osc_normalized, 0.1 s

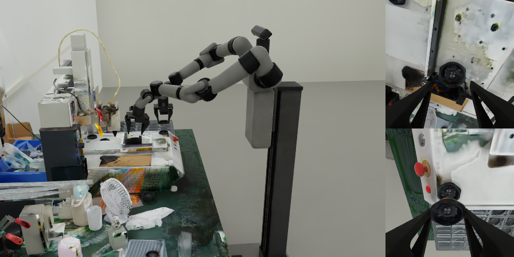R 432 -286 216, 0 -1 -100, 100 1 0, 51. L 578 -73 239, 20 -1 -98, -95 -24 -19, 63. Camera 496 1797 933, -10 -93 -34, -99 11 0

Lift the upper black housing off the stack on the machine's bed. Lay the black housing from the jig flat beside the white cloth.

[0.000, 0.000, 0.000, 0.000, 0.000, 0.000, 0.09, 0.002, -0.005, -0.036, 0.000, -0.008, -0.013, -0.42]
